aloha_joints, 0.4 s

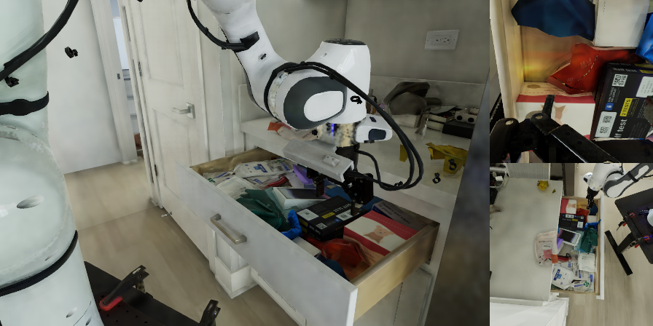R joints -23 8 -6 -136 11 154 -17, 479 -263 -26, 18 -1 -98, 39 92 6, 88. Camera -122 -368 316, 81 45 -38, 48 -88 -3
[-0.407, 0.142, -0.108, -2.380, 0.199, 2.689, -0.300, 1.00]

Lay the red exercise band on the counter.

[-0.423, 0.174, -0.090, -2.398, 0.221, 2.749, -0.413, 1.00]
